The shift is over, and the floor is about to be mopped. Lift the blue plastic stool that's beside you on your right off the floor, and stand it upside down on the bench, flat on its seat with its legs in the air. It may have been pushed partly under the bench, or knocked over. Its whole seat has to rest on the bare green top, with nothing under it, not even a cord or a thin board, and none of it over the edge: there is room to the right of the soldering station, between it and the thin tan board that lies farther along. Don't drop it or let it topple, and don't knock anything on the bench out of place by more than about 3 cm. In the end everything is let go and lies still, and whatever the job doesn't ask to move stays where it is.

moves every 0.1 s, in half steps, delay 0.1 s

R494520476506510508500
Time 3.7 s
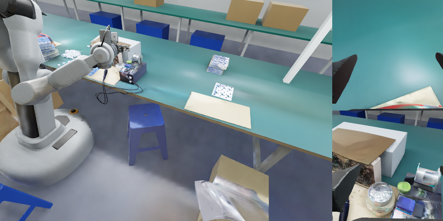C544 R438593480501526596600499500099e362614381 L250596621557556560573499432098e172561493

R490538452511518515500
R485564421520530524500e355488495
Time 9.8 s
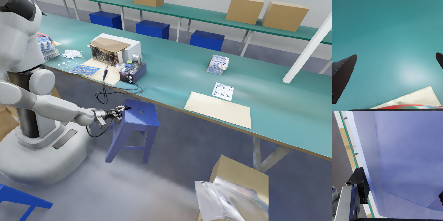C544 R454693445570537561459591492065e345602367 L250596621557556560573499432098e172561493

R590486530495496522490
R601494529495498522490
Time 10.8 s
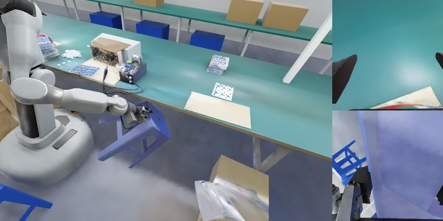C544 R488691432551570550424564489062e371600367 L250596621557556560573499432098e172561493

R524442369502552499490e414530514
R514450369502556499490e408546535
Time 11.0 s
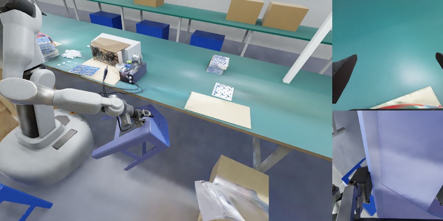C544 R490687418558571540422562503062e364600366 L250596621557556560573499432098e172561493

R516450368505560498490
R517444387504552494490
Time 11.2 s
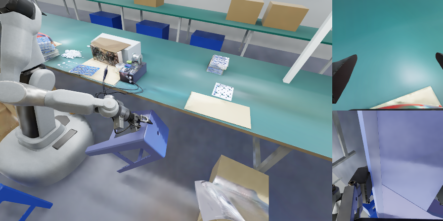C544 R489685403564572527423561519062e355605369 L250596621557556560573499432098e172561493

R513450398501548493490e460532538
R508460415502540495490e468538545
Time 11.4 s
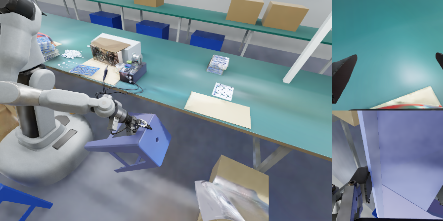C544 R489682391568572514428561533062e350607371 L250596621557556560573499432098e172561493

R509462428502536495490
R513466461501518493490
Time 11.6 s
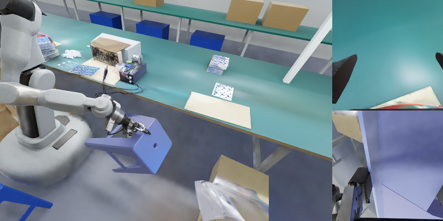C544 R488680382569573505433560544062e347610375 L250596621557556560573499432098e172561493

R517472488499504494490
R515480504
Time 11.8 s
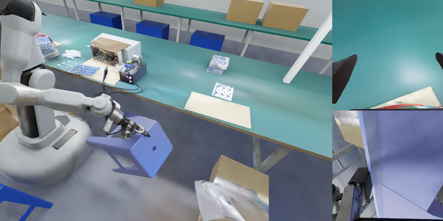C544 R488679378569572501436561547062e346611377 L250596621557556560573499432098e172561493

R514480502
R514480502
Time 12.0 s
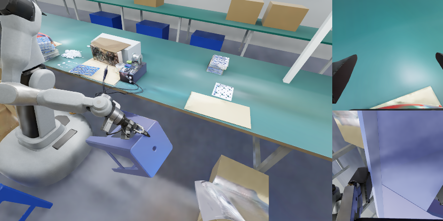C544 R488679378569572501436560548062e346611377 L250596621557556560573499432098e172561493

R514480502
R513482501
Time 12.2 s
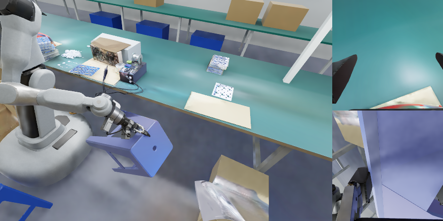C544 R489678379569572502436561547062e346611377 L250596621557556560573499432098e172561493

R508488499
R504494498
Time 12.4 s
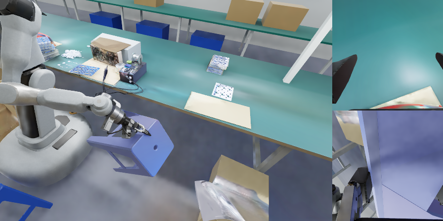C544 R490677379570571502437561547062e347611376 L250596621557556560573499432098e172561493

hold
hold
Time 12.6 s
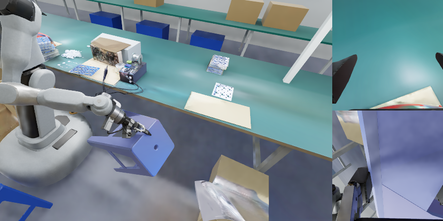C544 R490676379571571502437562547062e347611376 L250596621557556560573499432098e172561493

hold
R493496475501514502490
R485492447503530503490
R476490421504544505490
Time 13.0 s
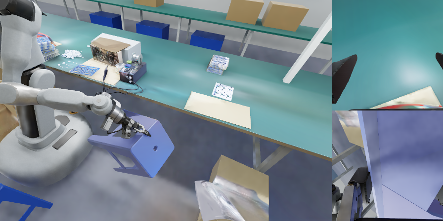C544 R489676375570571497440561551062e346611377 L250596621557556560573499432098e172561493

R472488412505552506490e501534546
R467484403506558508490e512540556
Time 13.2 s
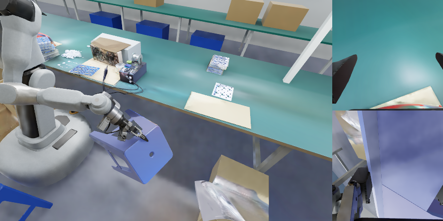C544 R486675366567573486448559561062e346613380 L250596621557556560573499432098e172561493

R464482400508562507490
R469484415507554506490
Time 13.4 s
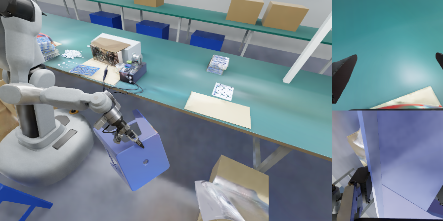C544 R482673356560575474461557573062e347617385 L250596621557556560573499432098e172561493

R475486430503544503490e553554603
R477492443505542502490
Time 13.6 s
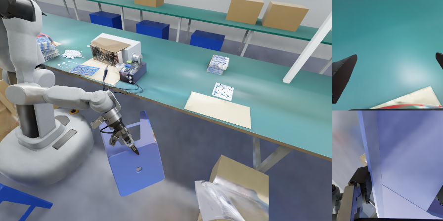C544 R479671346553576463473556578062e351621392 L250596621557556560573499432098e172561493

R472498447510544502490
R469494441510548502490
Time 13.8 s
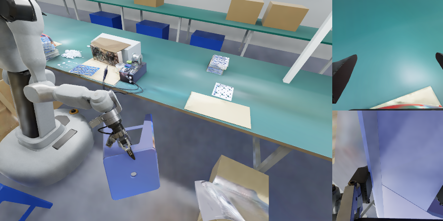C544 R476670340546577456485555582062e358626405 L250596621557556560573499432098e172561493

R465490432508552503490
R462490436510558502490e663472624
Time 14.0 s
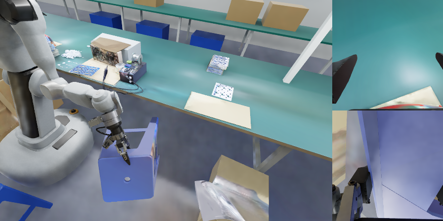C544 R472668332537578450499555584062e370628417 L250596621557556560573499432098e172561493

R460490441512562501490e687438614
R461492456514564498490
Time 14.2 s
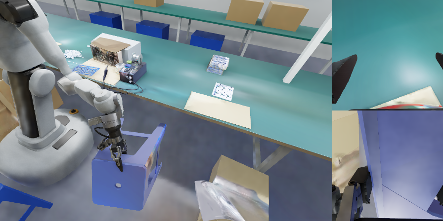C544 R467666323524579444516554583062e386624428 L250596621557556560573499432098e172561493

R461490463514564498490
R463488475515564495490e691320540
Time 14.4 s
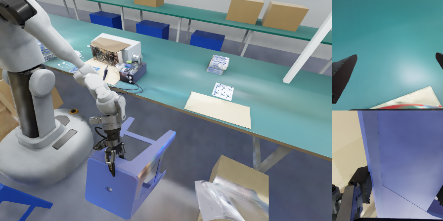C544 R461664317510581442535552578062e405613436 L250596621557556560573499432098e172561493

R469486485516562491490e674286503
R476486504518558486490
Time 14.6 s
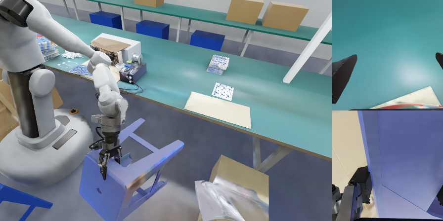C544 R455661313497582443553549569062e424596439 L250596621557556560573499432098e172561493

R479484516519556483490
R484478523516548482490e554330450
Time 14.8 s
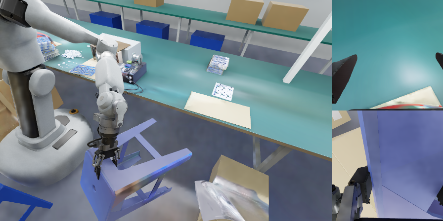C544 R451660313490585449569543558062e435575436 L250596621557556560573499432098e172561493

R486474522513544481490e533356450
R490470526509542481490
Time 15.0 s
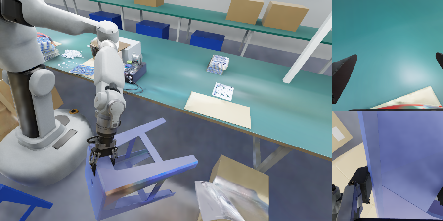C544 R448658315486589456581536547062e440560431 L250596621557556560573499432098e172561493

R491464528508542479490
R488454542506544475490e502412505
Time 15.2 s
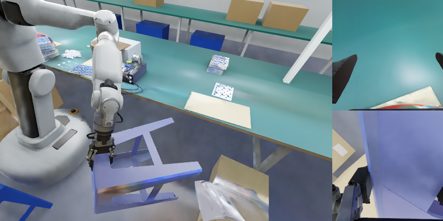C544 R445656319485591461589529534062e442549428 L250596621557556560573499432098e172561493

R484446553506550469490
R490436566503550462490
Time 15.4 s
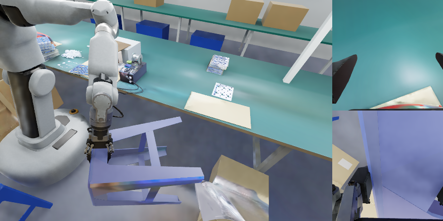C544 R443653324487593467596520518062e442541429 L250596621557556560573499432098e172561493

R500430574498548457490
R512422580494544452490
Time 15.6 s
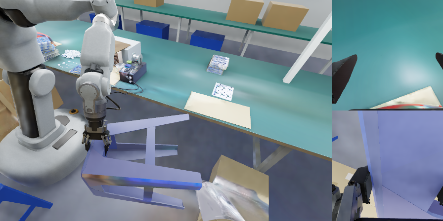C544 R441648332494595470600506500062e441535435 L250596621557556560573499432098e172561493

R519418581491540449490e468402595
R537408587486532445490e451384601
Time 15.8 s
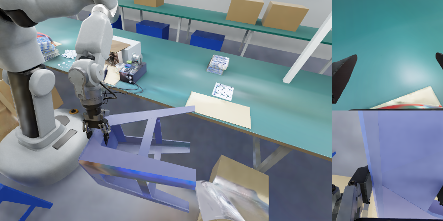C544 R441642341504595469598490484062e439528445 L250596621557556560573499432098e172561493

R551402595484526439490
R568400599481514438490
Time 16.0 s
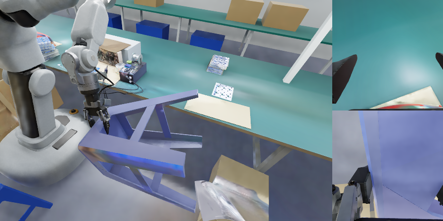C544 R444634351517591463592472473062e434517455 L250596621557556560573499432098e172561493

R574402596479506439490e414410596
R579408598482496445490e414420578
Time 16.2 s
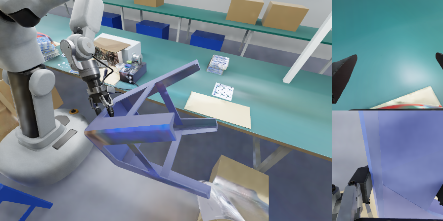C544 R449625361533584456583452471062e427508466 L250596621557556560573499432098e172561493

R588410603484488446490
R597418608487480451490
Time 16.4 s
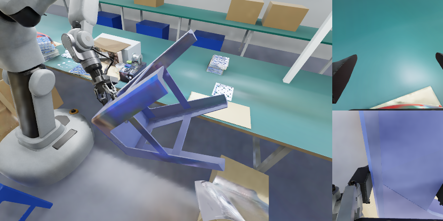C544 R455618371547574452574437475062e419501473 L250596621557556560573499432098e172561493

R597424610489478455490
R600434615492472462490
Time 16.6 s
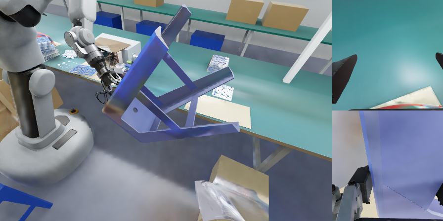C544 R463612382560565453565426482062e412498480 L250596621557556560573499432098e172561493

R603440618493468466490
R605450622495464469490
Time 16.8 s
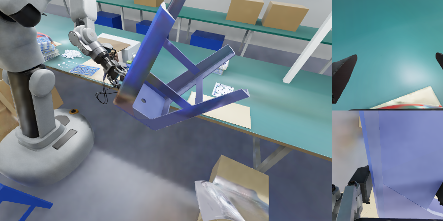C544 R470609394570558458559420489062e407498485 L250596621557556560573499432098e172561493

R607452625498460470490
R607460632500456476490
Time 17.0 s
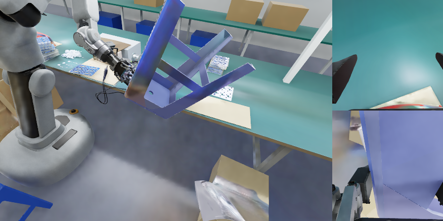C544 R478607405579553467555416497062e405500489 L250596621557556560573499432098e172561493

R604464631499456478490e495512513
R603470633501454482490e505508502
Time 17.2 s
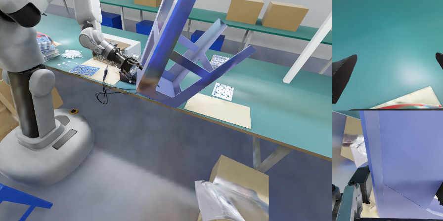C544 R486607418584550480551414505062e404502491 L250596621557556560573499432098e172561493

R603472633503452483490
R603474633502452486490
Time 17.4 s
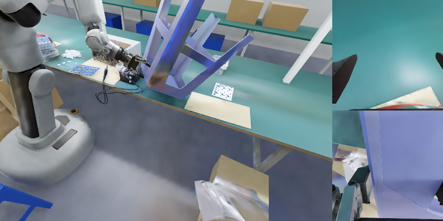C544 R493608431587548494549414512062e405504491 L250596621557556560573499432098e172561493

R602474634502452486490e525514487
R601472637502450486490e534506474
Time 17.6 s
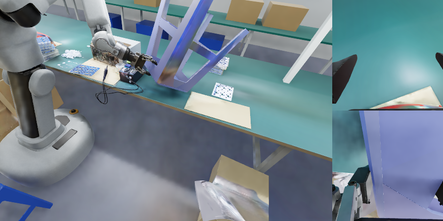C544 R500610443587549509546414520062e407507492 L250596621557556560573499432098e172561493

R602470640507450486490
R596468637507452486490
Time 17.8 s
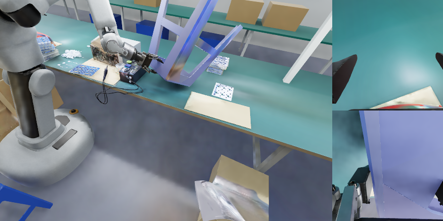C544 R507612456584549524542414527062e410508489 L250596621557556560573499432098e172561493

R589468625505456487490e536512468
R576466602505464487490e536494458
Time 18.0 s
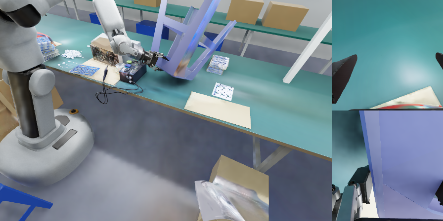C544 R514613467579549538537413533062e414511487 L250596621557556560573499432098e172561493

R566460589510472487490
R547456560508484488490
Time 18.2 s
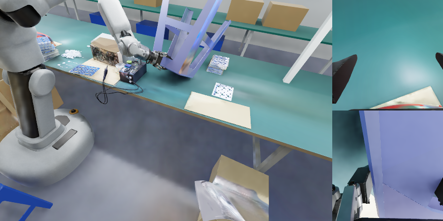C544 R518614475575548546533413537062e417512484 L250596621557556560573499432098e172561493

R531456534508494488490e503494492
R522462519506498489490e499490494
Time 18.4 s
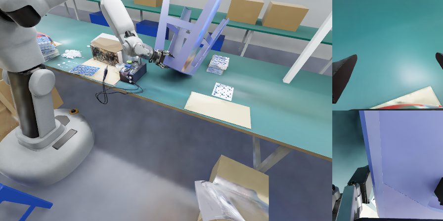C544 R521613479573547549531413537062e419512482 L250596621557556560573499432098e172561493

R519462518507498490490
R520460520505498491490
